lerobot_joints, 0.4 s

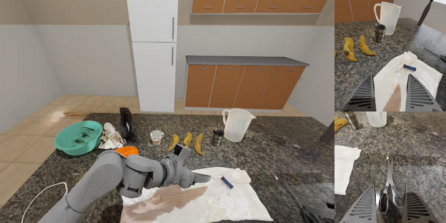R joints -143 -34 64 -132 47 -51 27, 110 -523 66, 54 6 -84, 10 -99 0, 79. L joints 73 29 29 -142 -60 69 25, 233 -107 83, 44 -63 -64, -69 -69 21, 91. Base. Camera -115 23 612, 84 1 -54, 1 -100 0
{"right_j1.pos": -143.4, "right_j2.pos": -33.6, "right_j3.pos": 64.2, "right_j4.pos": -131.7, "right_j5.pos": 46.5, "right_j6.pos": -50.9, "right_j7.pos": 27.2, "right_grip.pos": 66, "left_j1.pos": 72.8, "left_j2.pos": 28.7, "left_j3.pos": 29.1, "left_j4.pos": -141.6, "left_j5.pos": -59.9, "left_j6.pos": 68.6, "left_j7.pos": 25.3, "left_grip.pos": 76, "forward.pos": 0.0, "left.pos": 0.0, "turn_left.pos": 0.0}

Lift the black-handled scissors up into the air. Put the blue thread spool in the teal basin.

{"right_j1.pos": -143.4, "right_j2.pos": -33.6, "right_j3.pos": 64.2, "right_j4.pos": -131.7, "right_j5.pos": 46.5, "right_j6.pos": -50.9, "right_j7.pos": 27.2, "right_grip.pos": 67, "left_j1.pos": 58.3, "left_j2.pos": 20.5, "left_j3.pos": 48.3, "left_j4.pos": -135.1, "left_j5.pos": -60.7, "left_j6.pos": 76.7, "left_j7.pos": 35.6, "left_grip.pos": 70, "forward.pos": -0.1, "left.pos": 0.0, "turn_left.pos": 0.0}
